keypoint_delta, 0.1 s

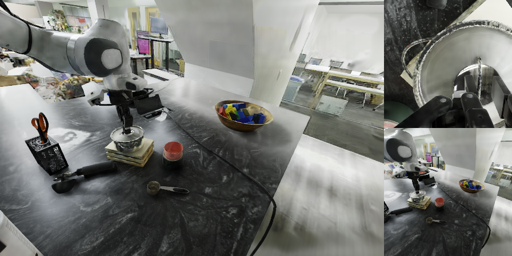R -223 343 511, 0 100 1, -57 0 82, 21. Camera 474, 5 52 85, 100 -9 0

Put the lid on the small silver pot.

R500485499500499495495499502
